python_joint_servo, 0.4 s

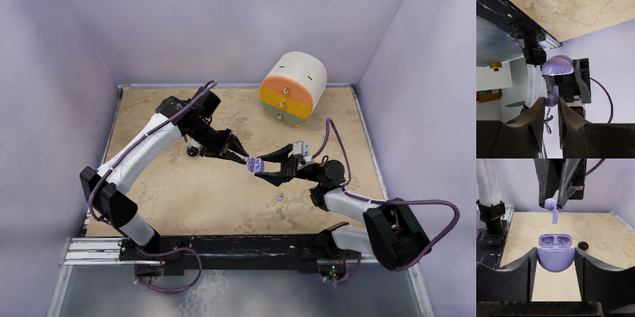R joints 22 70 16 77 -59 15, 202 -62 245, 12 97 21, 99 -14 9, 49. L joints -37 93 97 -75 35 -107, 205 -3 290, -15 -63 -77, 91 -39 15, 17. Camera -166 9 950, 49 0 -87, 0 -100 0
right.servo_j([0.387, 1.214, 0.281, 1.341, -1.024, 0.254])
right.gripper.move(0.049)
left.servo_j([-0.649, 1.622, 1.696, -1.310, 0.616, -1.864])
left.gripper.move(0.017)

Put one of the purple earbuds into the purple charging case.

right.servo_j([0.387, 1.214, 0.281, 1.339, -1.024, 0.254])
right.gripper.move(0.006)
left.servo_j([-0.709, 1.600, 1.589, -1.173, 0.587, -1.942])
left.gripper.move(0.000)
